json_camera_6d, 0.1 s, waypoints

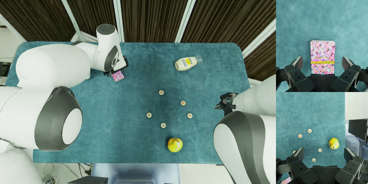R 269 98 539, -1 35 94, -11 93 -35, 85. L -123 -115 926, 0 38 92, -87 45 -19, 85. Camera 854, 1 -37 -93
{"right": {"position": [0.269, 0.098, 0.539], "rotation": [0.994, 0.103, -0.028, -0.106, 0.932, -0.346], "gripper": 0.085}, "left": {"position": [-0.123, -0.115, 0.926], "rotation": [0.493, 0.804, -0.333, -0.870, 0.454, -0.192], "gripper": 0.085}}

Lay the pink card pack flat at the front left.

{"right": {"position": [0.269, 0.098, 0.539], "rotation": [0.994, 0.103, -0.028, -0.106, 0.932, -0.346], "gripper": 0.085}, "left": {"position": [-0.125, -0.109, 0.943], "rotation": [0.493, 0.807, -0.324, -0.870, 0.454, -0.194], "gripper": 0.085}}
